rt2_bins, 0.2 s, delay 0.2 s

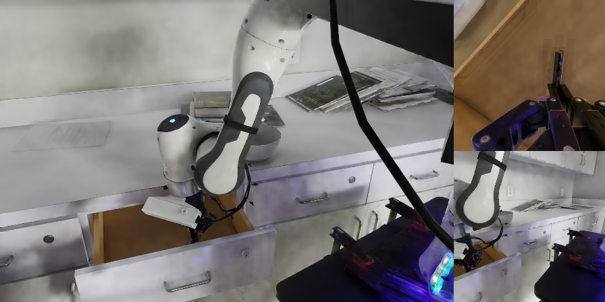R 493 297 -115, 4 -14 -99, 86 50 -3, 9. Camera -155 640 504, 74 -50 -45, -56 -83 0

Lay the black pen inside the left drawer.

0 128 128 127 129 129 128 254
